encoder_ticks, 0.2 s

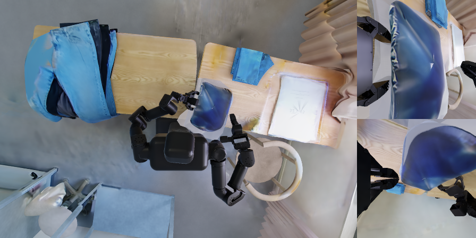R joints 81 -4 -65 -149 30 -33 30, 179 -370 151, 76 14 -64, 63 11 77, 0. L joints -26 17 -58 -118 -19 50 -69, 266 -147 16, -20 -67 -72, -95 30 -2, 94. Camera 350 -2 1600, -13 0 -99, 0 -100 0
2968,1997,1312,356,2389,1668,2390,0,1756,2246,1387,706,1834,2618,1257,94

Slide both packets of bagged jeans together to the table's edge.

2968,1997,1312,356,2389,1668,2390,0,1765,2212,1363,716,1827,2634,1272,94
